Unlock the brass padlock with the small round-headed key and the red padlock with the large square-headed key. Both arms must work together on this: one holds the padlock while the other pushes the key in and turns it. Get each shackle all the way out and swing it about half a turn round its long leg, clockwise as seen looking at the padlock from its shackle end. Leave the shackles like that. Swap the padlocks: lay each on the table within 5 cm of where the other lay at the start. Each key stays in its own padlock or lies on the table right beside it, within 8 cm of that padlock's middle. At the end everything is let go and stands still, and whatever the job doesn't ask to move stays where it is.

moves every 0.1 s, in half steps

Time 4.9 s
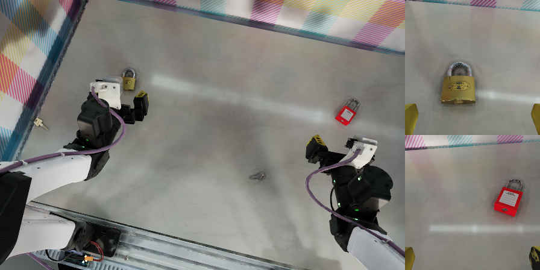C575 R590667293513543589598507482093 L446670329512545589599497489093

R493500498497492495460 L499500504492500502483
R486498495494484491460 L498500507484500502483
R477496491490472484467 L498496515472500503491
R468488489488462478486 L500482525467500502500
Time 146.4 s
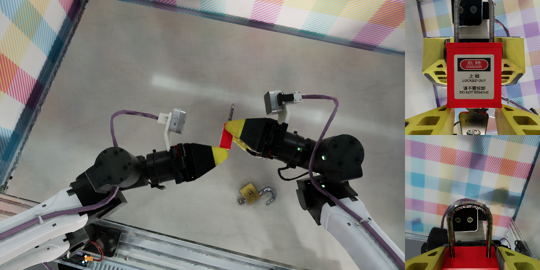C575 R511616286405494531500598520038 L512618274598498521502402480032

L502502475499510502500
L501502479499508502500
L500504484500508502500
R503502505 L501504485500508502500
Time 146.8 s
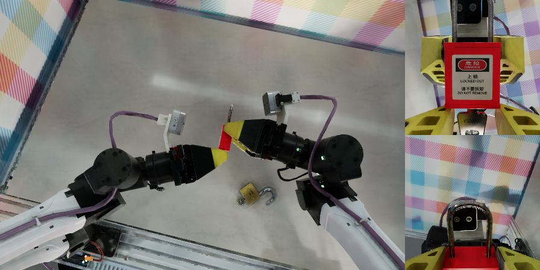C575 R510616286405494530500598519038 L512617273598499521503402480032

R504502507 L501504487500506500500
R504500507 L501504487500506500500
R504500507 L501504489500506500500
R504498507 L501504489
R504500507 L502504491
R504498507 L502504491
R504498507 L502504491
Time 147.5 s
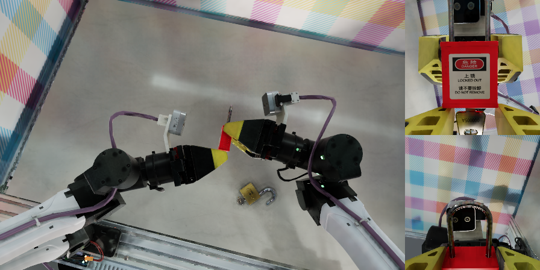C575 R510616286405494530500598518038 L512617273598499520503402480032

R503498505 L500504492
R503498505 L501502496
R503498503
R503498503
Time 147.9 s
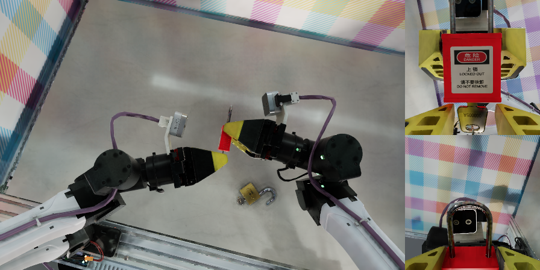C575 R510617286405495530500598518038 L512618271598499518503402480032

R503498503
R503498503
R503498503
hold
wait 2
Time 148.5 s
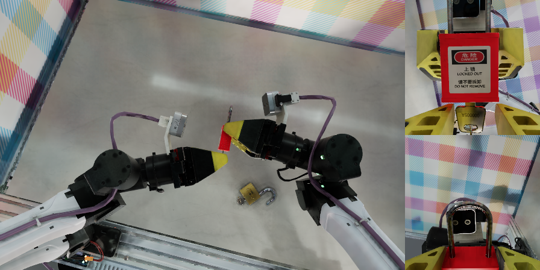C575 R510617286405494530500598518038 L512618271598499518502402480032

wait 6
L499502504
L498504509
L498506509
L498506509
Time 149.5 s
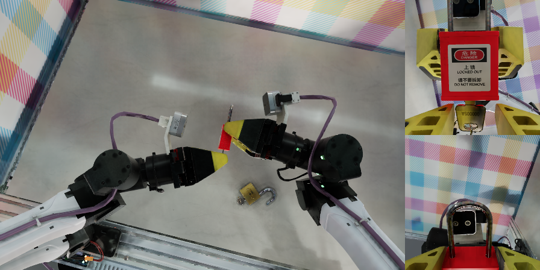C575 R510616286405494530500598519038 L512618271598498518502402480032

L500506506
L500508506
L500508506
L500508506
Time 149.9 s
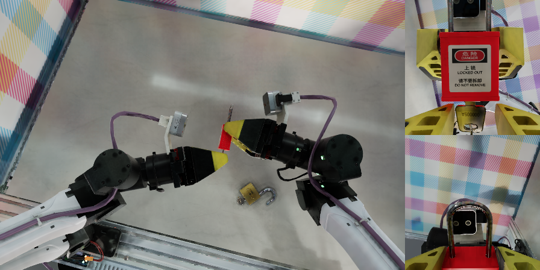C575 R510616286405494531500598519038 L512618272598498518502402480032

L499506504
L499508504
L499506502
L500506502
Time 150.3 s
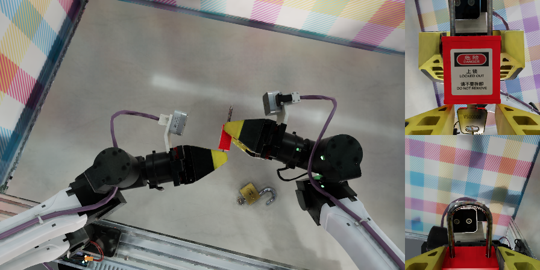C575 R511616286405494531500598519038 L512618272598498518502402479032

L500504500
L500504500
hold
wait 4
L500502500499500502469
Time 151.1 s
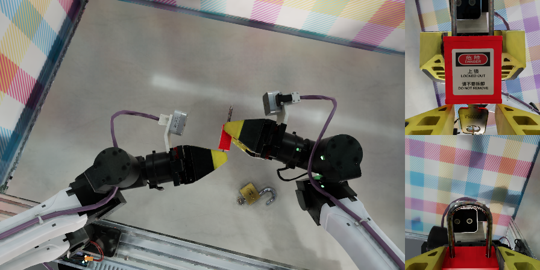C575 R511616286405494531500598519038 L512618272598498518502402480027

L500502502499500502469
L500500502498500500479
L500500502498500500479
L499500504498500500479
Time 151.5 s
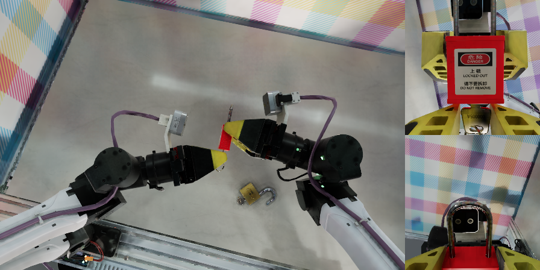C575 R511616286405494531500598519038 L512618272598498518502402480022

L500498508
L499496513
L499496515
L499496515
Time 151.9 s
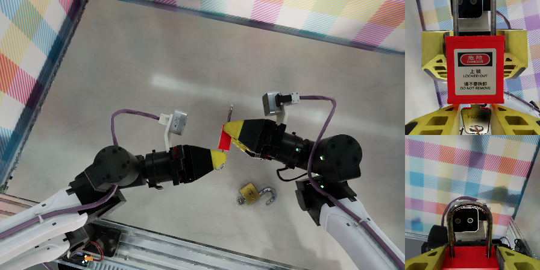C575 R510617286405494531500598519038 L511619272599499517502402480022

L499494515
L499494515
L499494515
L501494512
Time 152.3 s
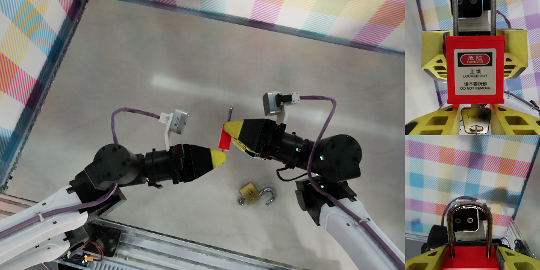C575 R511617286405494531500598518038 L511619273599499516502402480022

L501492512
L500494510
R499498496 L500494508
R497498497 L500494508
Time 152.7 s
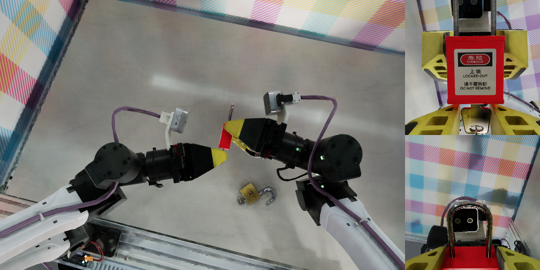C575 R511617287405494532500598518038 L512619273599499516502402480022

R497498497 L500494506
R497498497 L498494507
R499498496 L498494507
R499498496 L498494507
R499498496 L498494507
R499498496 L498494507
R500498498 L498496507
L498496507
R499498496 L498494507
R497498497 L498494507
R499498496 L499496504
L499496504
L498496507
R499498496498498492490 L499496504501496506490
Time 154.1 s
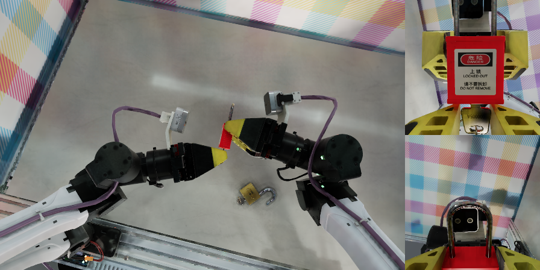C575 R511617287406494532500598518038 L512619273599500516503402481022

R500498498497500486490 L499496504503494512490
R499498496496502474490 L499498502504492526490
R499500494493504465490 L496500499509490535490
R498508492491506455490 L495508497511488545490
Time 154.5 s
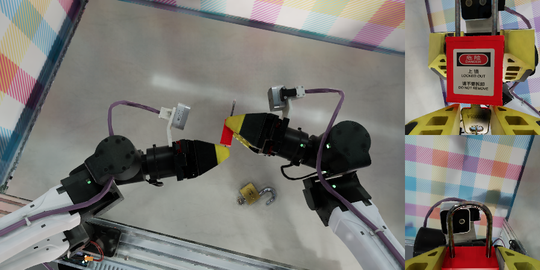C575 R511614288406501534508598517038 L512616274598506518510403480022

R496524491487508448490 L495524495509488551490
R496540491482510445490 L494538493508488558490
R497550486481512441490 L493546487505490561490
R498548484481512439490 L492546483505492561490
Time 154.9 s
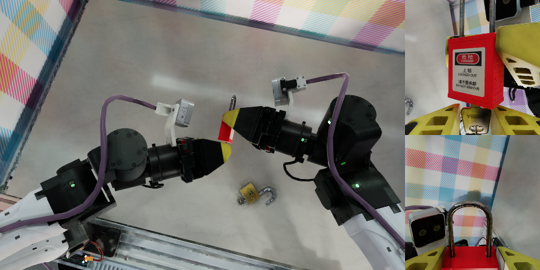C575 R511612289410521537528595514038 L512614275593526526532409476022

R502546483480512437490 L494544483505494561490
R504548484480512435490 L498546484505494561490
R505554486478512435490 L498552484503494561490
R503560487476510436490 L494558485503492561490
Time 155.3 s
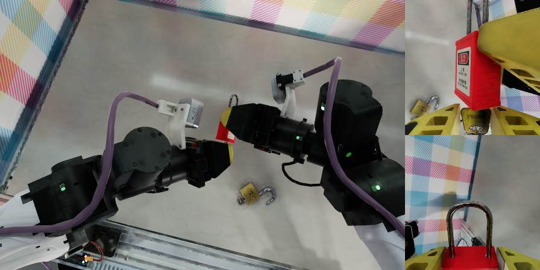C575 R511611289422547541554584507038 L512613275580549535558423473022

R502558485476510438490 L495556481500494558490
R504550483479508448490 L497548480499496548490
R508544482483508455490 L499542478498500540490
R508540482486504467490 L501538477494502526490
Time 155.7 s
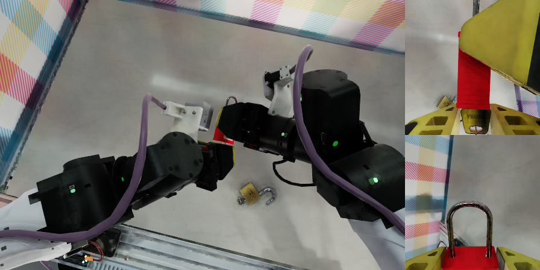C575 R511613288434563541569572500038 L511616275567563540574438474022

R506536482487502474490 L501534479494504518490
R506534484489500480490 L503532479493504512490
R506532484489500482490 L503530481494504510490
R509530485489500482490 L503530481494504508490
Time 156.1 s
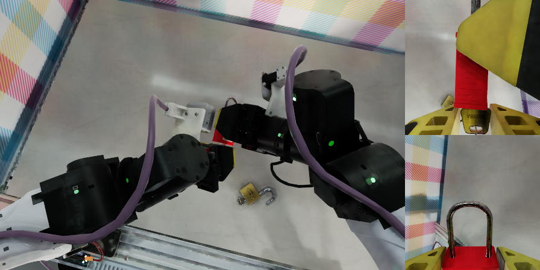C575 R511614288437565541572570499038 L511616275564565541576441474022

R507530486488500484490 L503528481494506508490
R507528486488502486490 L504526483493506506490
R507526488489502490490 L504524484493506506490
R508518490492502494490 L503518487495504503490
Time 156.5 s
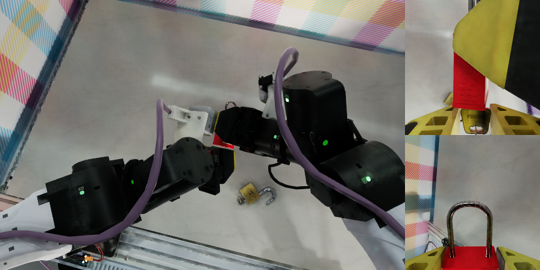C575 R511616287440569540575566498038 L511618274563567540577442474022

R504512493493500496490 L501512489496504501490
R503508495 L500510492
R503506497 L499508494
L499504496
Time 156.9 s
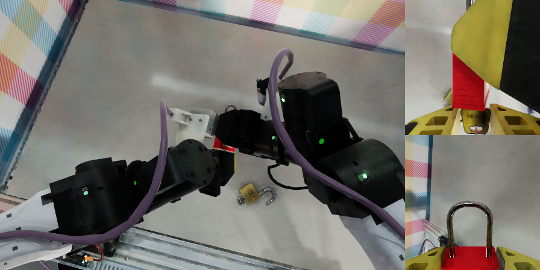C575 R511618286441572537576564496038 L511620273563568538578442474022

R502496501
R500494502
R500494502
R500494502
